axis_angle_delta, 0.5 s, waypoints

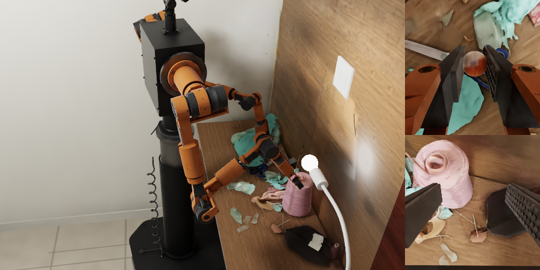R 416 -324 242, 58 5 -82, 9 -100 0, 68. L 469 37 97, 18 -18 -97, -71 -71 0, 19. Base. Camera -343 -1446 1359, 25 79 -56, 95 -30 0

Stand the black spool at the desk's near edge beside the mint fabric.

right position: 0.0 0.0 0.0; gripper: 6.8
left position: -16.0 6.8 -0.6; rotation: 0.00 -0.02 -1.00 19.0; gripper: 1.5
base: 0.0 0.0 0.0
